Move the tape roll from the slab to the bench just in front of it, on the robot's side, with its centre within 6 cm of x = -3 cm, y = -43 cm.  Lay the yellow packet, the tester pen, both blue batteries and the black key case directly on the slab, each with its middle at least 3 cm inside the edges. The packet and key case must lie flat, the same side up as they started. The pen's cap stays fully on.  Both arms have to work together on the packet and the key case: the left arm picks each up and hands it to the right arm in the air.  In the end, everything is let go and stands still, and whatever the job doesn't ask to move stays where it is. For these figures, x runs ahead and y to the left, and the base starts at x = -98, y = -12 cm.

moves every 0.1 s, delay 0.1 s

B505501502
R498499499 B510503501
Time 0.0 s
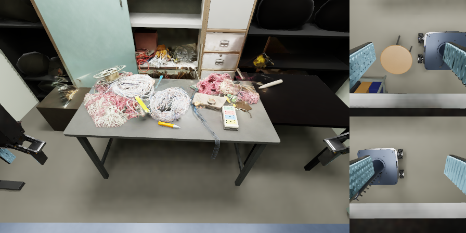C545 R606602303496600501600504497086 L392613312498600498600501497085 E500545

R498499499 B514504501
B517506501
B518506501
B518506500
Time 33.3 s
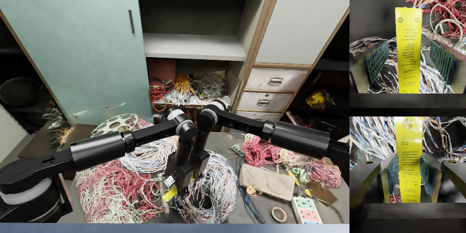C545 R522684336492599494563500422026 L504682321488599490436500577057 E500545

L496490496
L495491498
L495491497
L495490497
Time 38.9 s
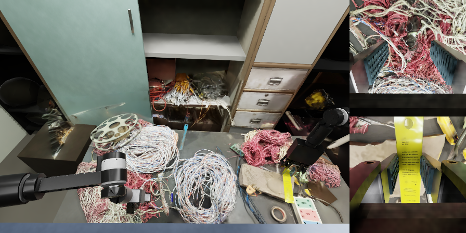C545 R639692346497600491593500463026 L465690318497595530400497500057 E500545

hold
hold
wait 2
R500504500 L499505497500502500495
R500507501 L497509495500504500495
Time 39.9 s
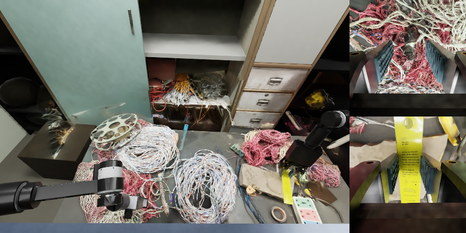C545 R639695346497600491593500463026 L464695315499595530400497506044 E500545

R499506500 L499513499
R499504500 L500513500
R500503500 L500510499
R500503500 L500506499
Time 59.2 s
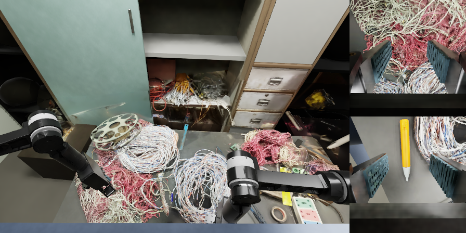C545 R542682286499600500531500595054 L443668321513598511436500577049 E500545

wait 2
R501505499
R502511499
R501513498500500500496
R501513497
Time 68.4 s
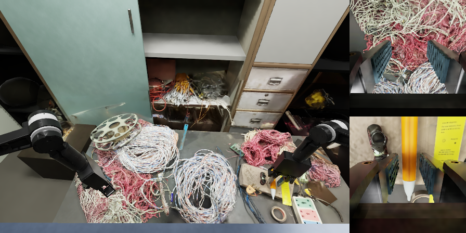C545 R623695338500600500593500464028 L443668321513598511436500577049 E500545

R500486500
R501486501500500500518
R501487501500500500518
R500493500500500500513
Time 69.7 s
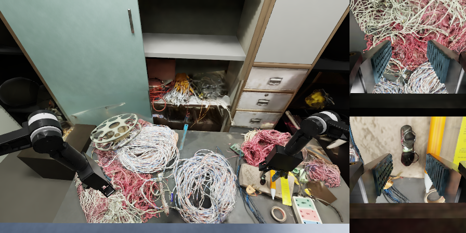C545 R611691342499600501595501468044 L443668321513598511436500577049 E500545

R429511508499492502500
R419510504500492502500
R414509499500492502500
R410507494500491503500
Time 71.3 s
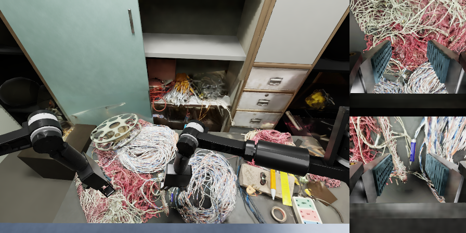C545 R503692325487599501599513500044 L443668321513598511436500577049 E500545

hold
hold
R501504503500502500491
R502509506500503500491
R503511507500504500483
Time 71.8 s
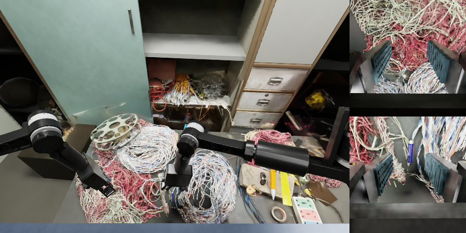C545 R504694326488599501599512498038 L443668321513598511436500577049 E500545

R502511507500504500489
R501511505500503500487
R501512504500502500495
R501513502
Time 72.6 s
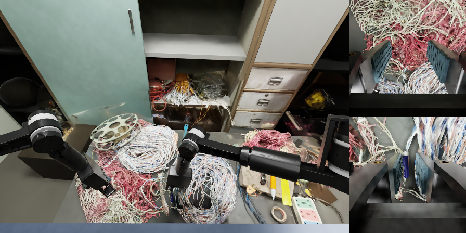C545 R505704329488599502599512493018 L443668321513598511436500577049 E500545

R500505499
R499503500
R498503500
R497502500
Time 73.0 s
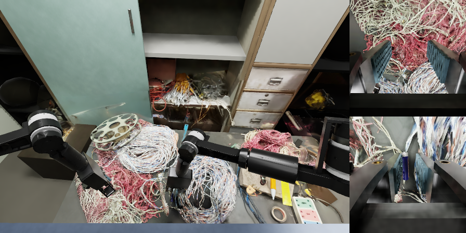C545 R505706329488599502599512493018 L443668321513598511436500577049 E500545

R496501500
R498501500
R501502500
R502502500
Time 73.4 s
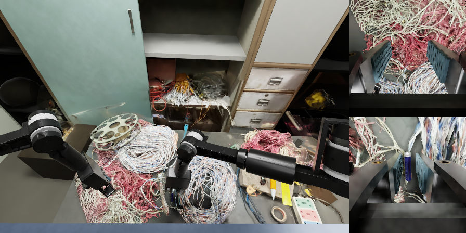C545 R504707328488599502599512493018 L443668321513598511436500577049 E500545

hold
R500502500
R500504500
R500504500
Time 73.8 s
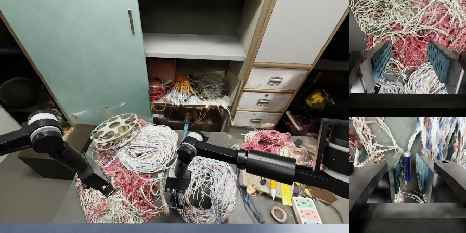C545 R504708328488599502599512493018 L443668321513598511436500577049 E500545

R500504500
R500504500
R500505500
R500503501500500500492
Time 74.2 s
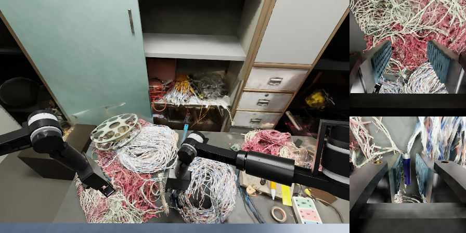C545 R504709329487599502599513493018 L443668321513598511436500577049 E500545

R500500501500500500492
R501500500500500500489
R499499499500500500492
R500499499500500500492
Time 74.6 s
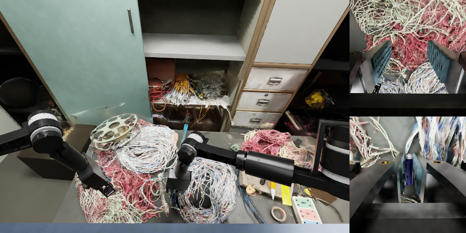C545 R504710329488599502599512493009 L443668321513598511436500577049 E500545

R500499500500500500495
hold
R500494500
R500489500
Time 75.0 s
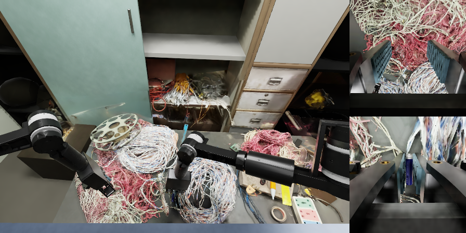C545 R504709328488599502599512493009 L443668321513598511436500577049 E500545

R500488500
R500487501
R500487501
R501487501
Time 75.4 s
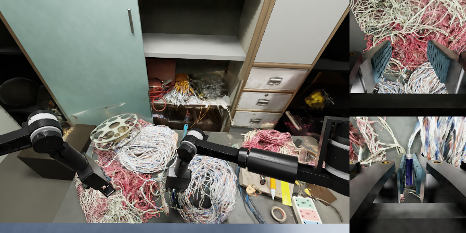C545 R504704328488599501599512493009 L443668321513598511436500577049 E500545

R501487500
R500487500
R500487501
R500487501
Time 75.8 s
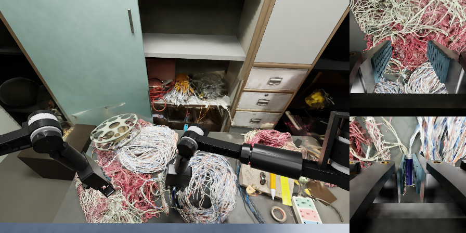C545 R504698328488599501599512493009 L443668321513598511436500577049 E500545

R500487500
R500487500
R500487501
R500487501
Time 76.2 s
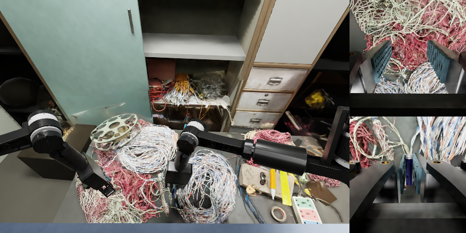C545 R504693328488599501599512493009 L443668321513598511436500577049 E500545

R500493501
hold
hold
hold
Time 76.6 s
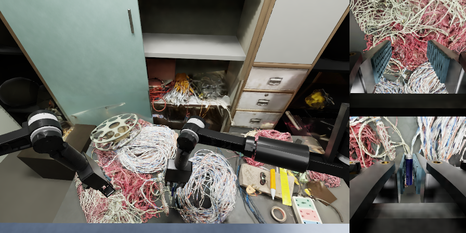C545 R504691328488599502599512493009 L443668321513598511436500577049 E500545

R503500501500502500492
R513502507499507499492
R525505514498513498492
R537507519498519498492
R548509524498524498492
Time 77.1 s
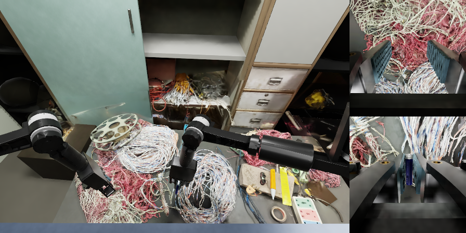C545 R511692332490599501597510478009 L443668321513598511436500577049 E500545

R557509526498528497492
R565508526498532496492
R572508526498535496492
R577507524499536497492
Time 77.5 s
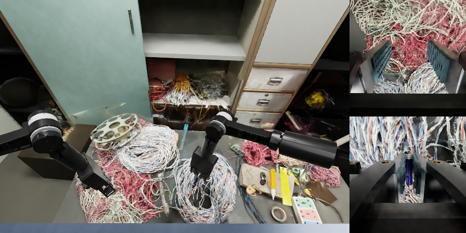C545 R540696344496600502573504432009 L443668321513598511436500577049 E500545

R578504520499537497492
R581503517499538496492
R578501512500537496492
R575499508500535497492
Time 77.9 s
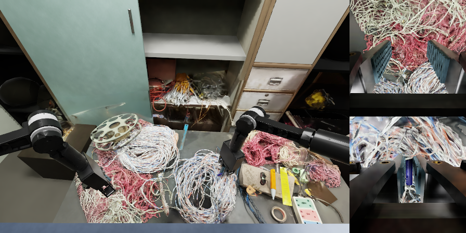C545 R570697350501600501531501405009 L443668321513598511436500577049 E500545

R569497504500533497492
R562496501501530497492
R552496500501525498492
R543497499501521499492
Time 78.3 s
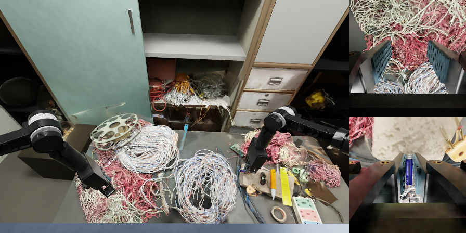C545 R598696351506600500483501402009 L443668321513598511436500577049 E500545

R531497498501515499492
R518498498500508499492
R507499499500503500492
hold
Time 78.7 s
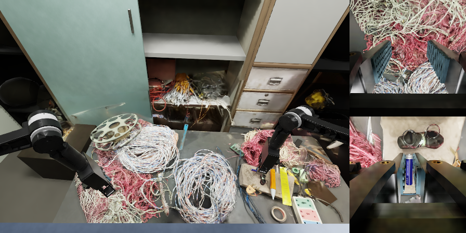C545 R609695350508600500464503407009 L443668321513598511436500577049 E500545

hold
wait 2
R500505500
R500510501
R500511500
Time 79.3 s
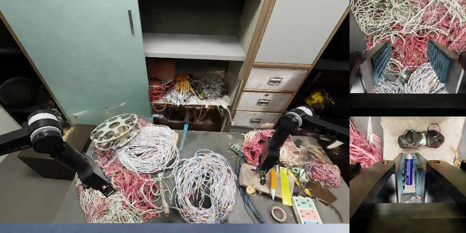C545 R609696351507600500464503407009 L443668321513598511436500577049 E500545

R499510500
R499507499
R500504499
R500504500
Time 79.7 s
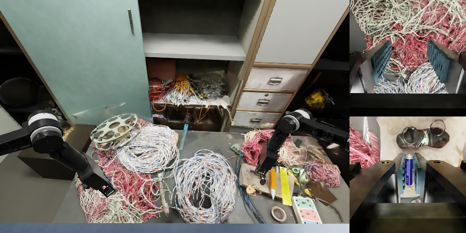C545 R609699351507600500464503407009 L443668321513598511436500577049 E500545

R500504501
R500502500500500500514
R500500500500500500512
R500500500500500500510
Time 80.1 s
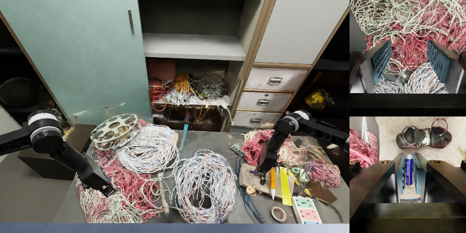C545 R609700351507600500464503407013 L443668321513598511436500577049 E500545

R500499500
R500494500
R500489500
R500487500
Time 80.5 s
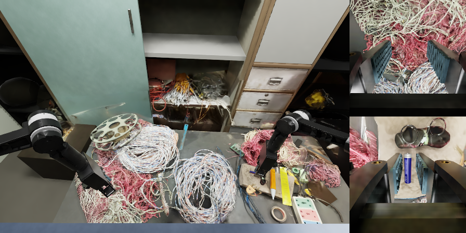C545 R609699351507600500464503407018 L443668321513598511436500577049 E500545

R500487500
R500487500500500500528
R500487500500500500528
R500492500500500500520
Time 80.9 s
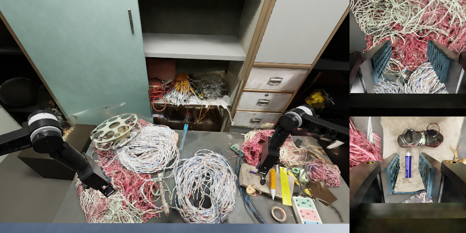C545 R609693351507600500464503407042 L443668321513598511436500577049 E500545

R501498500
hold
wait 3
R493501500500497500500
R474503499499488500500
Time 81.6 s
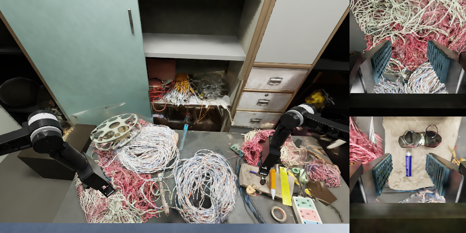C545 R609693351507600500465503407045 L443668321513598511436500577049 E500545

R450506496498477500500
R428508491497467501500
R413507485497461502500
R401505478497457502500
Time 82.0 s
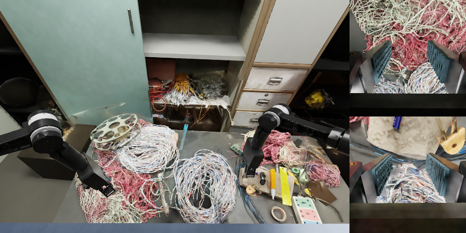C545 R585695349506600500504500400045 L443668321513598511436500577049 E500545

R398502471498455502500
R399498466499455503500
R410495463499459503500
R422492464500466503500
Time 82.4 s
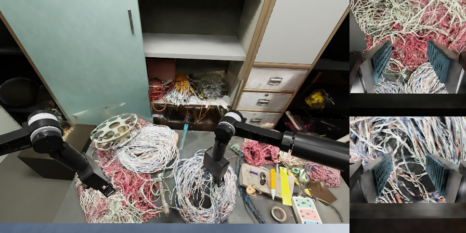C545 R543695336503600500566498425045 L443668321513598511436500577049 E500545

R442492470500474502500
R465495481500484501500
R486498493500495501500
R498500499
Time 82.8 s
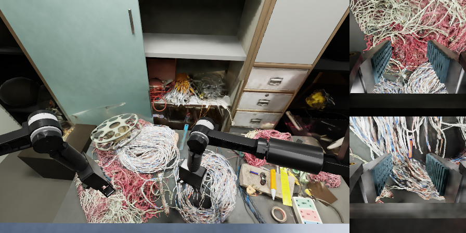C545 R522692326500600501587500450045 L443668321513598511436500577049 E500545

hold
hold
hold
R503504503500500500493
R506508506500501500493
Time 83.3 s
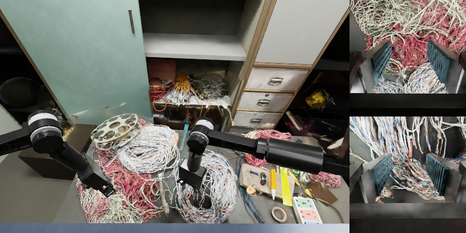C545 R523693326500600500587500450044 L443668321513598511436500577049 E500545

R507510507500501500487
R506510507500501500493
R506510507500501500488
R505511506500501500493
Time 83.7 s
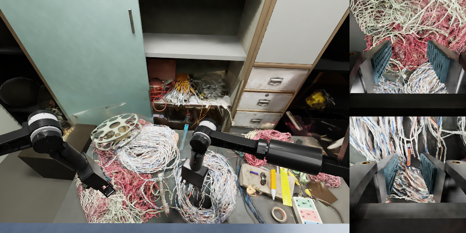C545 R525697329500600500586500449027 L443668321513598511436500577049 E500545

R504512505500501500494
R503513503
R501514501
R500514500
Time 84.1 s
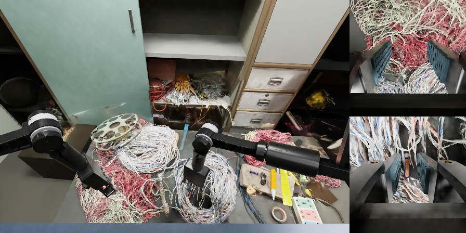C545 R527702331500600500585500448021 L443668321513598511436500577049 E500545

R500513499
R500514499
R499510500
R500505500
